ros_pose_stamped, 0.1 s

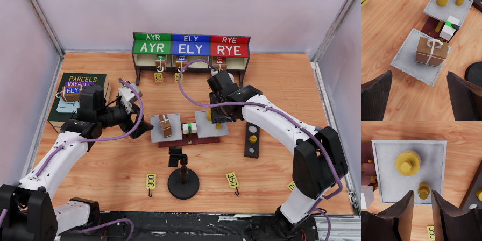R 337 -105 124, 48 9 -87, 13 -99 -3, 25. L 300 144 185, 48 -78 -41, -83 -55 8, 74. Camera -164 16 965, 50 1 -86, 2 -100 0
right_pose: {position: {x: 0.3366, y: -0.1053, z: 0.1242}, orientation: {x: -0.965, y: -0.058, z: -0.253, w: 0.032}}
right_gripper: {position: 0.0251}
left_pose: {position: {x: 0.3004, y: 0.1442, z: 0.1848}, orientation: {x: 0.751, y: -0.378, z: 0.461, w: 0.286}}
left_gripper: {position: 0.0737}

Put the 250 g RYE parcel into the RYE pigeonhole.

right_pose: {position: {x: 0.3315, y: -0.1078, z: 0.1339}, orientation: {x: -0.967, y: -0.059, z: -0.246, w: 0.028}}
right_gripper: {position: 0.0261}
left_pose: {position: {x: 0.3004, y: 0.1443, z: 0.1850}, orientation: {x: 0.751, y: -0.377, z: 0.461, w: 0.285}}
left_gripper: {position: 0.0736}
